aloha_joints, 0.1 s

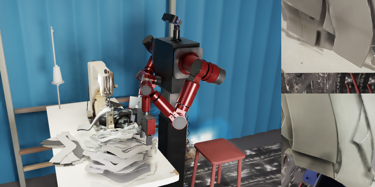R joints 140 -129 12 54 28 -81 -122, 309 102 97, 28 27 -92, 49 -87 -11, 67. L joints -113 -89 106 -116 -11 138 -23, 377 438 148, 0 0 -100, 2 -100 0, 78. Camera 852 1680 889, -32 -88 -34, -94 34 0
[-1.980, -1.552, 1.843, -2.020, -0.189, 2.406, -0.403, 1.00, 2.443, -2.247, 0.202, 0.946, 0.484, -1.422, -2.136, 0.86]

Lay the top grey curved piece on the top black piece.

[-1.980, -1.552, 1.843, -2.020, -0.189, 2.406, -0.403, 1.00, 2.483, -2.292, 0.153, 0.847, 0.550, -1.370, -2.146, 0.84]
